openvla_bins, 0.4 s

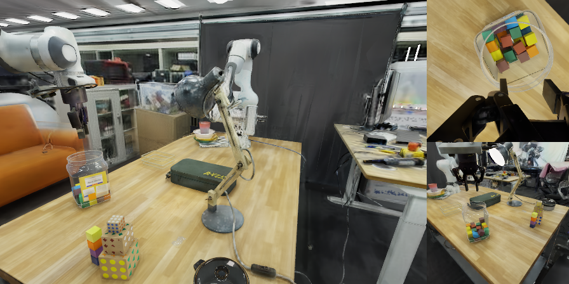R -482 -31 779, 2 95 32, -29 -30 91, 45. Camera 490, 2 -95 -30

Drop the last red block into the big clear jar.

128 129 128 128 128 127 128
